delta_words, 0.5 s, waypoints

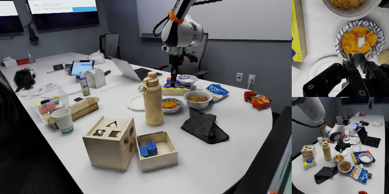R 116 341 856, -14 99 3, -19 0 -98, 18. Camera 484, -4 43 90, 99 10 0

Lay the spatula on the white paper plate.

R left 92 down 63 away 68 tipaway 1 tipleft 9 close 18
